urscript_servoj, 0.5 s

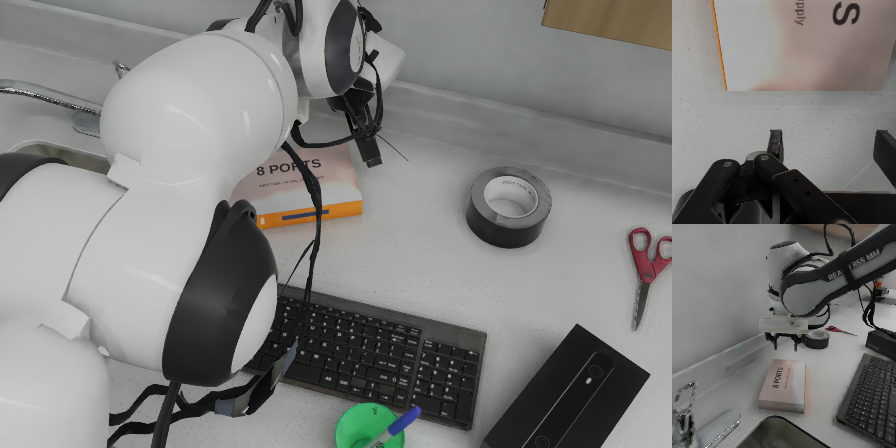R joints -13 40 11 -80 -25 125 72, 758 -99 70, 13 -23 -97, 89 46 1, 66. Camera 76 -250 808, 57 17 -80, 28 -96 0
servoj([-0.2229, 0.6945, 0.2004, -1.3940, -0.4311, 2.1788, 1.2608])
rq_move(51)

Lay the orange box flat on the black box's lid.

servoj([-0.2364, 0.7027, 0.2160, -1.3865, -0.4296, 2.1587, 1.2652])
rq_move(49)
